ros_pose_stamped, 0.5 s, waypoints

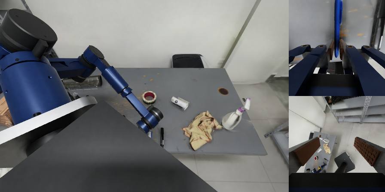R 254 -503 769, 59 2 -81, -51 -76 -39, 75. L 240 245 29, 16 11 -98, 55 -83 0, 12. Base. Head 40 51. Camera 6 39 871, 47 41 -78, 65 -76 -1
right_pose: {position: {x: 0.2538, y: -0.5027, z: 0.7687}, orientation: {x: -0.894, y: 0.324, z: -0.288, w: 0.114}}
right_gripper: {position: 0.0754}
left_pose: {position: {x: 0.2403, y: 0.2449, z: 0.0294}, orientation: {x: -0.953, y: -0.286, z: -0.092, w: 0.029}}
left_gripper: {position: 0.0120}
base: {forward: 0.0000, left: 0.0000, turn_left: 0.000}
head: {pan: 0.699, tilt: 0.899}

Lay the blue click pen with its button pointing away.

right_pose: {position: {x: 0.2538, y: -0.5029, z: 0.7688}, orientation: {x: -0.894, y: 0.324, z: -0.287, w: 0.114}}
left_pose: {position: {x: 0.2401, y: 0.2456, z: 0.0212}, orientation: {x: -0.953, y: -0.286, z: -0.093, w: 0.029}}
left_gripper: {position: 0.0298}
head: {pan: 0.697, tilt: 0.900}
